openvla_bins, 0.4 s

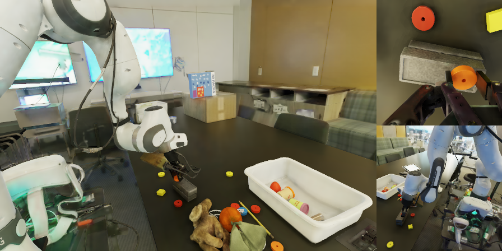R -50 232 836, 21 86 46, -75 -16 64, 34. Camera 552, -6 -95 -30

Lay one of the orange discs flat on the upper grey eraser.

129 132 131 128 128 128 0
